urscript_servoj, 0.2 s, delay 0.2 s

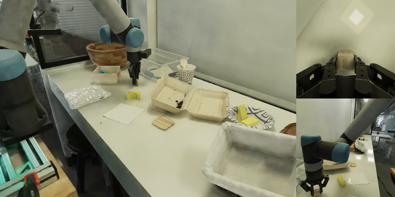R joints -185 -61 115 -144 -90 53, 547 91 30, 0 0 -100, -84 -54 0, 29. Camera -61 -685 417, 59 67 -45, 74 -68 -3
servoj([-3.2206, -1.0639, 2.0003, -2.5066, -1.5683, 0.9233])
rq_move(169)

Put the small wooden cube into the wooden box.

servoj([-3.2209, -1.0822, 1.9974, -2.4855, -1.5683, 0.9180])
rq_move(203)
